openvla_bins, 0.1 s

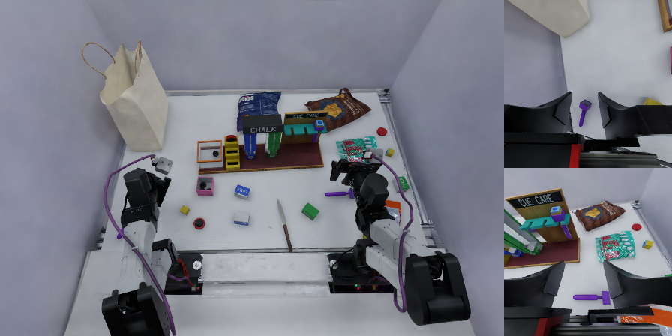R 321 -16 948, -4 -78 62, 99 3 11, 80. L -354 71 939, -25 -35 90, 87 34 37, 53. Camera 954, 0 -49 -87

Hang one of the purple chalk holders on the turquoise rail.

128 128 128 128 128 128 255 126 131 128 115 129 127 169
